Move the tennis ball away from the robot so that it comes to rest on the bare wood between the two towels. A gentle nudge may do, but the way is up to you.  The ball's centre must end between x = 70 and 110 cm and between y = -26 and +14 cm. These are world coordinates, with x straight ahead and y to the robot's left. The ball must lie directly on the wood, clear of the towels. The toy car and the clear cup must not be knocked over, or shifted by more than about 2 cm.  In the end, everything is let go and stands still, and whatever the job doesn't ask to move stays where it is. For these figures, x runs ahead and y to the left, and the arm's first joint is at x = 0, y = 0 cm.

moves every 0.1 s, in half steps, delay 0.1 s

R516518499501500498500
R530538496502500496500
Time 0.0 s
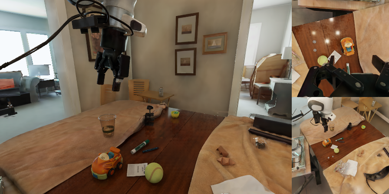C515 R468524360479597492431491572088e389437295

R549560494503502495500
R562574489502502492500
R570580486502500492500
R555558486501498494500
R555556486502498492500
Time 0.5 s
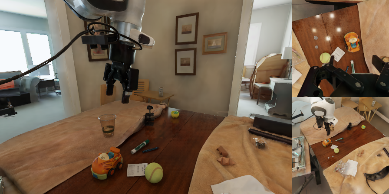C515 R476536360482598494433492574088e393436299

R560558486501498489500
R567566485501498489500
R553554485500498491500
R557558487502498492500
R561562486502498492500
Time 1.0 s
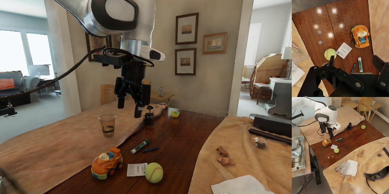C515 R485547359486599495434494574088e399437303

R568570485502498490500
R555556486502498492500
R553562485500498491500
R554566488500498491500
R559574487502498490500
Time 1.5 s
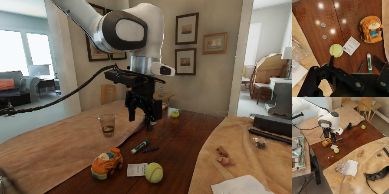C515 R494558358491600497434496575088e407438308

R546560486501496494500
R542568486501496494500
R537572491502498492500
R536574493502498490500
R532568493503498493500
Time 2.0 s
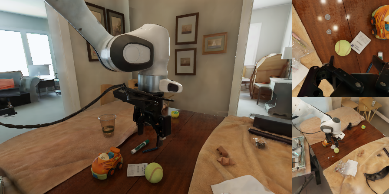C515 R501570357495600497434499575088e414441313

R523558493
R518548495
R512540497
R510532498
R510526498
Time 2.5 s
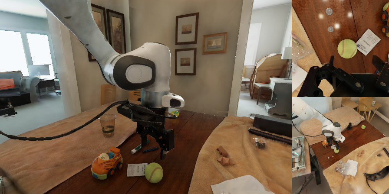C515 R503580356497600497434500575088e420444318

R508522497
R508520497
R508520497
R508520497
R507516499
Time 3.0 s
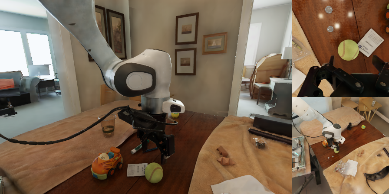C515 R504585356497600497434500575088e422445319

R507510499
R507504499
R507500499
R507500499
R504500500
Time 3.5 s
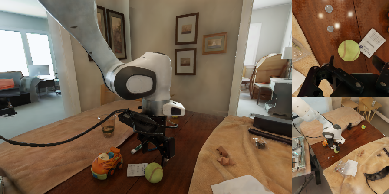C515 R504586356497600497434500575088e423446320

hold
hold
hold
hold
hold
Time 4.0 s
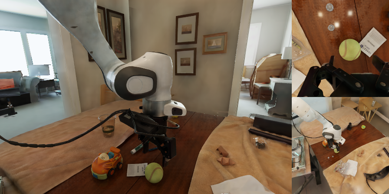C515 R505586356497600498433500574088e423446320

hold
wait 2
R499520497
R498538499
R496554498
R498564499
